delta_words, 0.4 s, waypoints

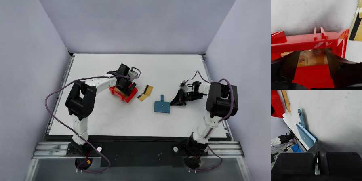R 243 845 403, -77 62 16, 60 79 -14, 0. L -77 833 497, 27 91 32, 76 0 -65, 68. Camera 857, 0 86 51, 100 0 0

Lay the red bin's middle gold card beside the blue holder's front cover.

R up 5 tipaway 0 L down 5 near 1 tipnear 1 close 25
